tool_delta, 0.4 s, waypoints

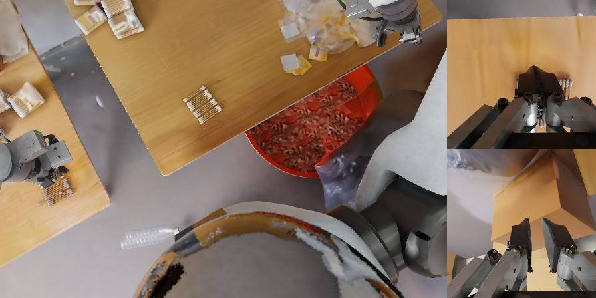R 463 853 448, 61 79 0, 3 -3 100, 14. L -391 966 151, 15 99 9, 49 0 -87, 2. Camera 1006, 0 98 21, 100 0 0

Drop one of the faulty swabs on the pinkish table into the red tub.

R500500500500500500501 L504500483500500501498
